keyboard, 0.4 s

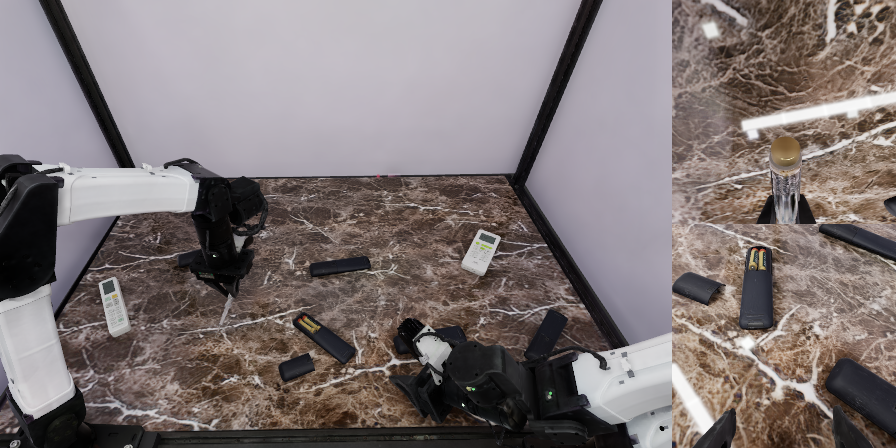R 116 608 299, -59 58 56, 68 0 73, 57. L -209 592 447, 1 100 -8, 99 -2 -17, 13. Camera 663, 0 68 74, 100 1 0

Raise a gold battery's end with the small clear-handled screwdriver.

L> a18 f27 s10 k2 q1 j1 x13
